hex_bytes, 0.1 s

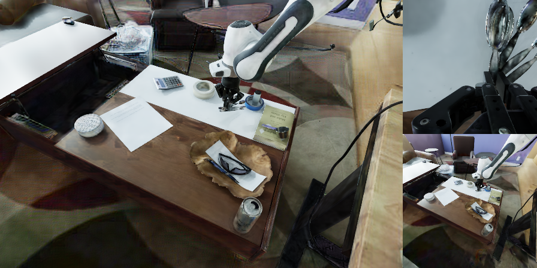R 134 615 699, 0 100 0, 80 0 -60, 13. Camera 696, 2 76 65, 100 -3 0

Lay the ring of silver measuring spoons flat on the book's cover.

800800800800800800FFD
